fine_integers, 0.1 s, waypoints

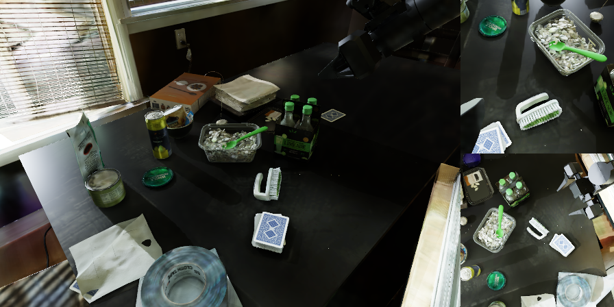R 347 -1 353, 75 0 -66, 0 -100 0, 85. Camera 191 508 532, 50 -63 -59, -80 -60 -3
34748,-80,35340,-28637,24,-12892,8534

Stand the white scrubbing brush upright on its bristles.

35147,221,34840,-28637,24,-12892,4544
